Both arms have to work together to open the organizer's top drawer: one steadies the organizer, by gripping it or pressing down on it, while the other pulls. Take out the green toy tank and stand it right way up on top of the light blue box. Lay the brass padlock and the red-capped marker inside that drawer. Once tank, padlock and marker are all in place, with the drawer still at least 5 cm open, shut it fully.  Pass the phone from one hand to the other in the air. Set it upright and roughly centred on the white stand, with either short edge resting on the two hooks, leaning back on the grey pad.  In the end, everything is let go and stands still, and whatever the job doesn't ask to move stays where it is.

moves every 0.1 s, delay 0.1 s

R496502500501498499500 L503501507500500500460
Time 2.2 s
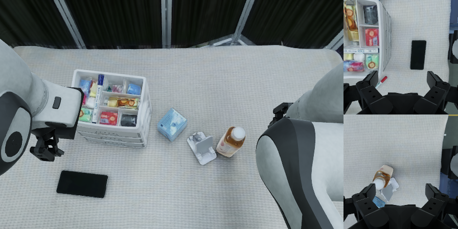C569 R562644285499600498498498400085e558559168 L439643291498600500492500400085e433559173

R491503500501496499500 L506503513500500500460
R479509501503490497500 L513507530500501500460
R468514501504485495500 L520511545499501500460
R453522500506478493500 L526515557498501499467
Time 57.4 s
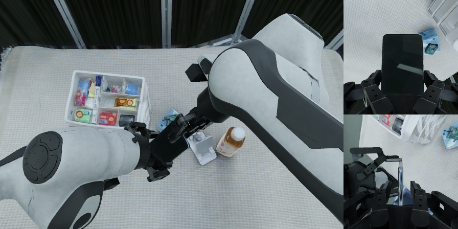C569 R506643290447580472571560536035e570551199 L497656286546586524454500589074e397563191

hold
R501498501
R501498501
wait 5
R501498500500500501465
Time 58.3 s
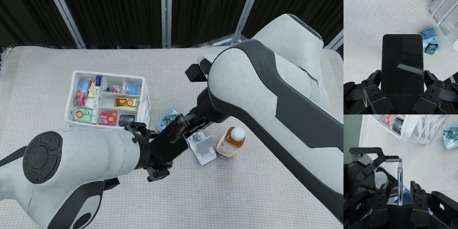C569 R506643291447580472571560537035e570551200 L497656286546586524454500589074e397563191

R501499500500500501465
R501499500500500501469
R501499500500500500478
R501500499500500500487
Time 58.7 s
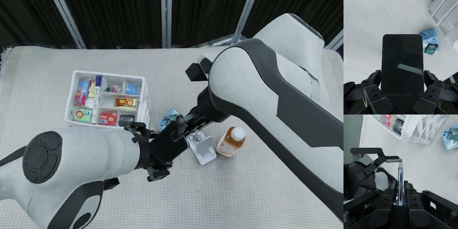C569 R506643291446580472571561537009e570551200 L496656286546586524454500589074e397563191

R501500499500500500491
R501500499500500500491
R501500499500500500491
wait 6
L500500499500501500514
L500500499500501500511
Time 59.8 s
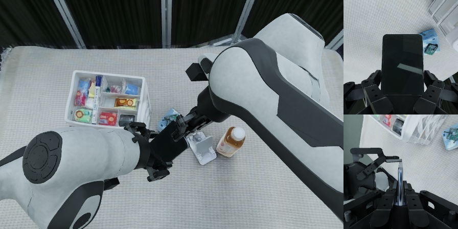C569 R506643291446579472571561537009e570551200 L496656286546586524454500589074e397563191

L500500499500501500511
L500501499500500500506
L500502499
R498500498 L500503499
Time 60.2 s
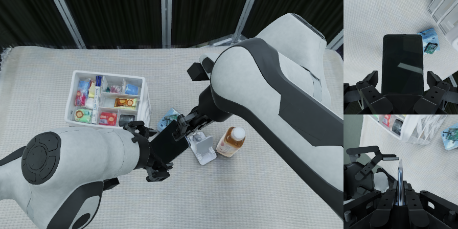C569 R506643291446579472571561536009e570551200 L497656286546585524454500589085e396563191

R498499498 L500502500
R498499498
R498499498
R498499498
R498499499
L497495499
L494489497
R500501500500497500491 L484473493
